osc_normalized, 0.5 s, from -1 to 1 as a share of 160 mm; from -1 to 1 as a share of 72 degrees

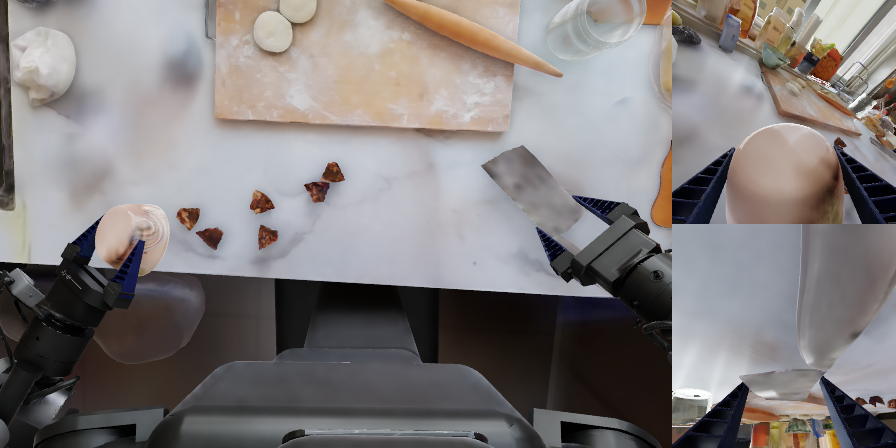R 190 -331 46, 38 35 -86, -68 73 -1, 72. L 175 344 96, 87 -48 -13, -34 -75 57, 98. Camera 294 -8 849, -14 3 -99, -1 -100 -3

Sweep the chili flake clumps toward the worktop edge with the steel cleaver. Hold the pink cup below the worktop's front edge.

[0.023, 0.226, 0.034, -0.001, -0.009, 0.087, 0.39, -0.383, -0.084, 0.030, -0.399, 0.295, 0.033, -0.09]
